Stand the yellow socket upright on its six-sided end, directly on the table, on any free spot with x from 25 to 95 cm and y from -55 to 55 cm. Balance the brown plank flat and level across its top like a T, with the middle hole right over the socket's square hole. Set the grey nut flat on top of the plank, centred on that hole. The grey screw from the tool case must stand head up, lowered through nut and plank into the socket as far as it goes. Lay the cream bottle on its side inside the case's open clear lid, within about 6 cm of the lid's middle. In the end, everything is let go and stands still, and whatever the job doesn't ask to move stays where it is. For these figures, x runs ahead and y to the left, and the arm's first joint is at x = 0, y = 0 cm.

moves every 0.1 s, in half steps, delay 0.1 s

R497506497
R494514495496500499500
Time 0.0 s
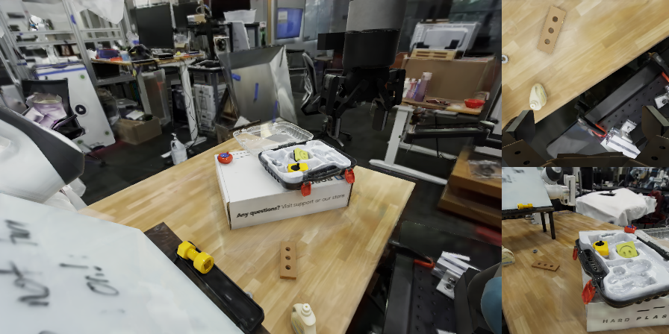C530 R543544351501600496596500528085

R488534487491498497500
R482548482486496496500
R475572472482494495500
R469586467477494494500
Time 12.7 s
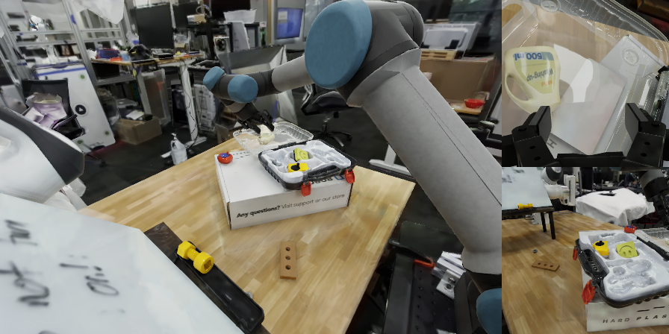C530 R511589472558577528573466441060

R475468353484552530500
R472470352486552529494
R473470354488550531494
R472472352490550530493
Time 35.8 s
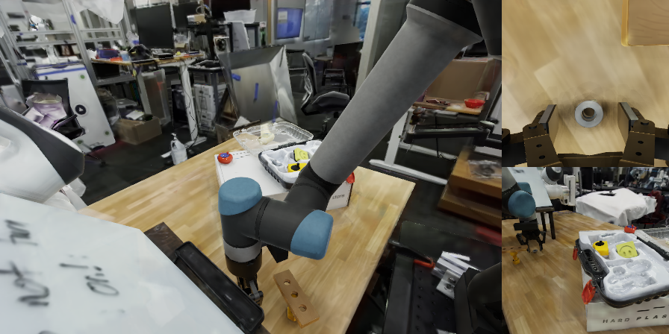C530 R491636334500600500537500407048

R502500499500500500460
R500500500500500500467
R500500500500500500478
R500500500500500500478
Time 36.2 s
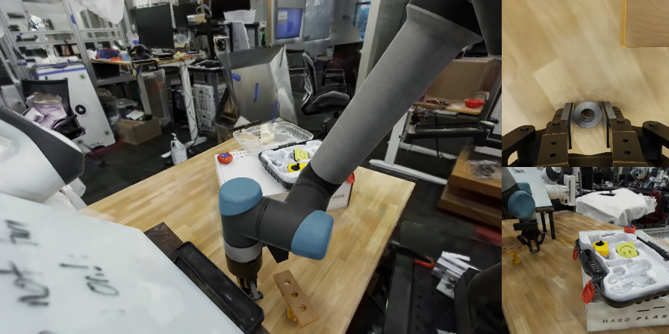C530 R491636334500600500537500407022

R500496500500500500478
R500492500
R500480500
R500470500
R503450497
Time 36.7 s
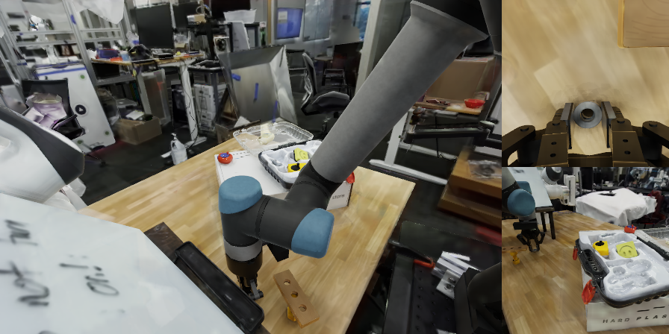C530 R491634334500600500537500407022

R507438496
R530418481
R550410466
R564412456
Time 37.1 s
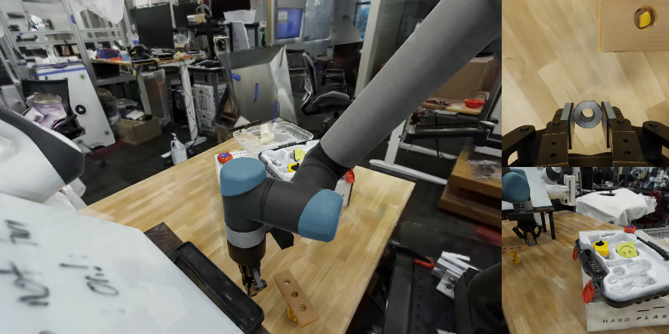C530 R494623332500600500537500407022

R564424456
R557448460
R552466464
R536486475
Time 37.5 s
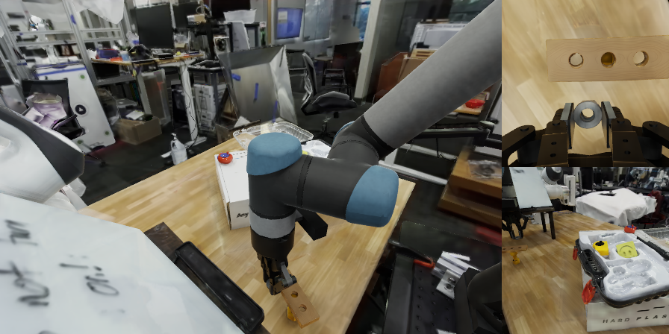C530 R504611325500600500537500407022

R526492482
R510498491
R503498495
hold
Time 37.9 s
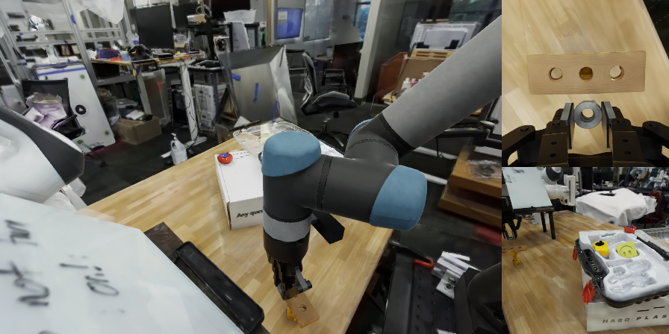C530 R509610322500600500537500407022

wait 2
R505502503
R509504503
R522514510
R531518514
R531528514
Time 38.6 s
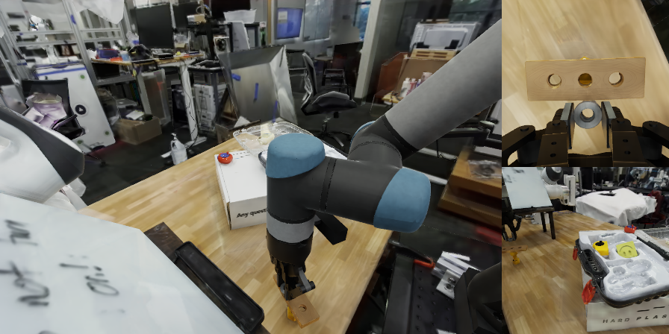C530 R511611322500600500537500407022

R524530512
R512526507
R507518504
R502510499
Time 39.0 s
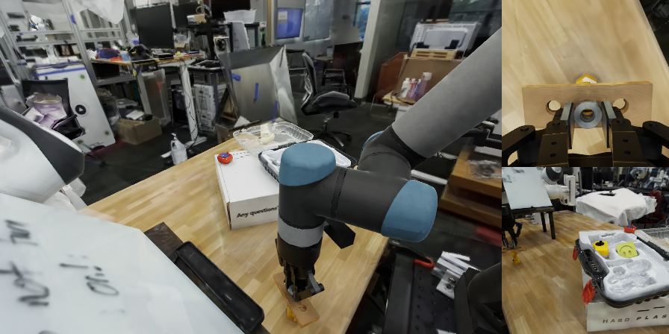C530 R516616324500600500537500407022

R502508499
R502504499
hold
hold
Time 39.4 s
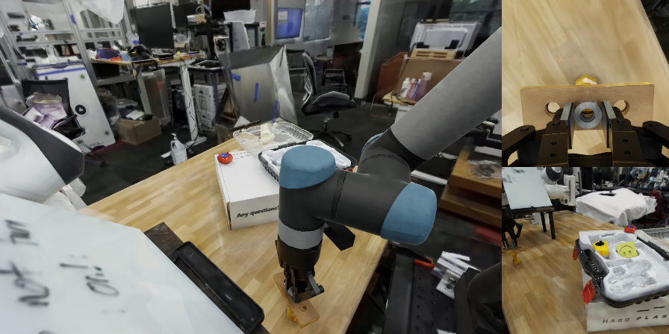C530 R516616324500600500537500407022

hold
R500502500500500500516
R501500502500500500516
R501500502500500500516
R500500500499500498510
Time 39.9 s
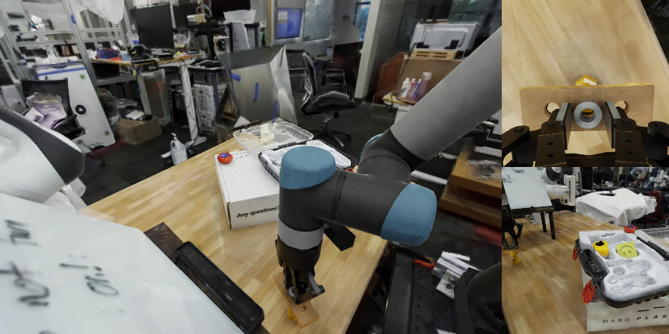C530 R516617324500600500537500407028

hold
hold
hold
hold
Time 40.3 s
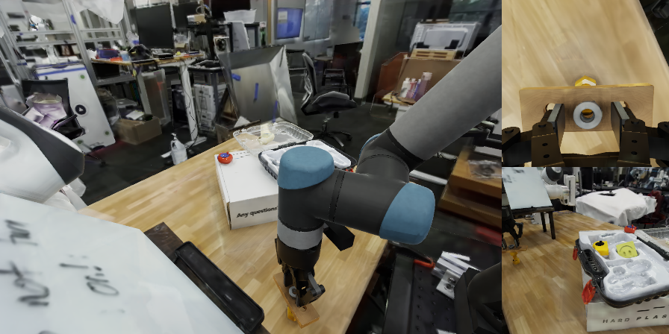C530 R516617324500600500537499407038

R500494500
R500490500
R501478502
R499468502
R497452524501500502500
R496442543501498504500
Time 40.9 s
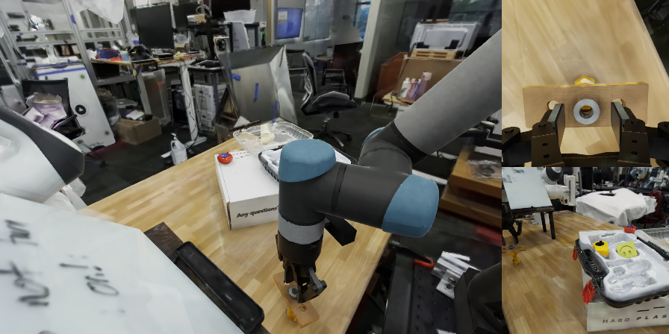C530 R516613324501600499537499407038

R495446587500498506500
R494456612498496507500
R493464636496496507493
R493464636496496507493
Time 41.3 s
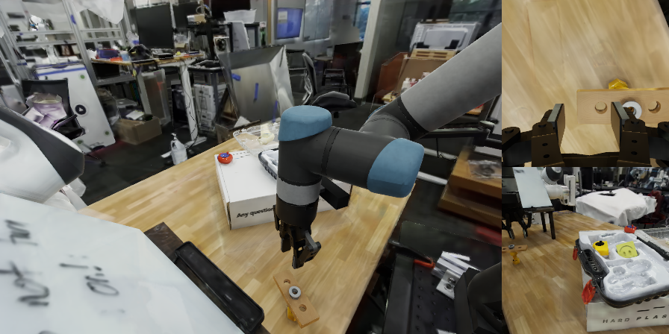C530 R515604340498600499539500408038

R493464638498496507490
R493466638498496507500
R493466638498496507494
R494468635495496506500
